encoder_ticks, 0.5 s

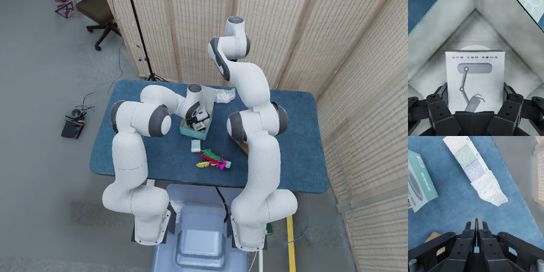R joints 13 38 -4 -64 3 102 -93, 728 -112 291, 0 0 -100, 84 -54 0, 1. L joints -3 31 -16 -120 14 147 74, 542 59 38, -3 0 -100, -53 85 1, 65. Camera -180 -25 1255, 46 2 -89, 6 -100 0
2199,2483,2003,1320,2077,3212,993,1,2016,2396,1865,686,2210,3720,2893,65

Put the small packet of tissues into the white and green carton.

2199,2483,2003,1320,2077,3212,993,0,2019,2370,1860,674,2207,3720,2894,85
